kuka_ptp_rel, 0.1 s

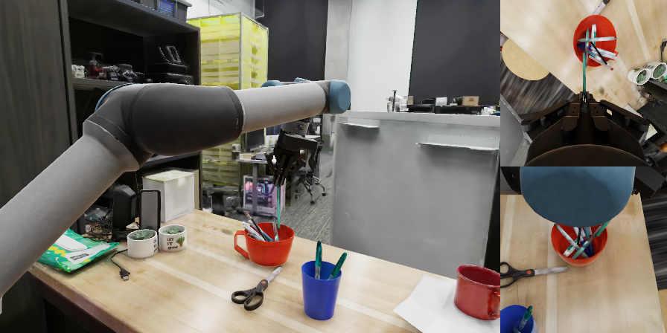R joints -190 -40 33 -79 -76 123, 821 50 200, -2 26 -97, -72 67 19, 6. Camera -40 -407 426, 82 54 -19, 55 -84 2

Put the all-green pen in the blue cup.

PTP_REL {A1 -1.23, A2 -2.98, A3 3.99, A4 -1.44, A5 1.68, A6 -2.86}
GRIP(0.0)
